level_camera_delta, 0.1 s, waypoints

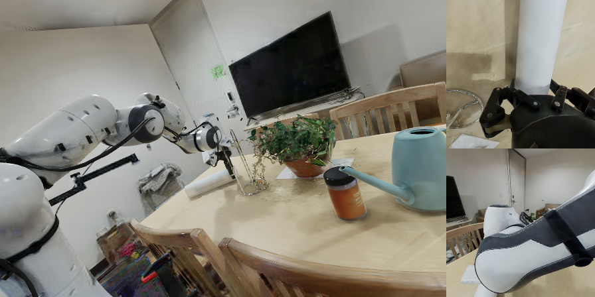R -117 401 1105, -3 97 23, -7 -23 97, 84. Camera 429, -10 22 97, 92 39 0

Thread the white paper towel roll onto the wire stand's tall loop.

R502506505501500499500
